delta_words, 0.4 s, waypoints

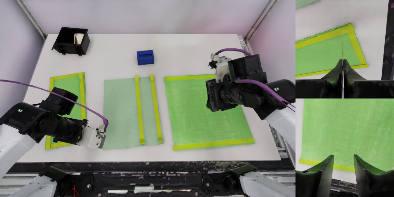R 237 539 260, -14 86 50, 96 0 28, 35. L -257 596 164, 14 98 10, -20 13 -97, 0. Camera 709, 1 89 45, 100 -1 0

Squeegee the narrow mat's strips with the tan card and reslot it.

R tipaway 0 open 1 L left 11 down 3 away 67 tipaway 3 tipleft 1 close 1
